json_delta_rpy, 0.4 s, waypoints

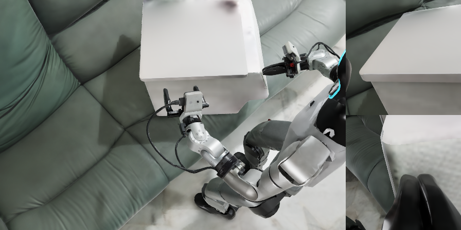R 245 -193 735, 68 69 -24, 63 -72 -29, 0. L 379 91 858, 81 -57 -17, -59 -78 -20, 77. Camera 47 502 1900, 26 -30 -92, -77 -64 -1

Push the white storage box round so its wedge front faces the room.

{"right": {"position": {"x": 9.6, "y": 49.4, "z": 5.3}, "rotation": {"roll": 4.0, "pitch": -3.3, "yaw": 3.5}}, "left": {"position": {"x": 0.0, "y": -0.2, "z": 0.1}, "grip": 1.00}}
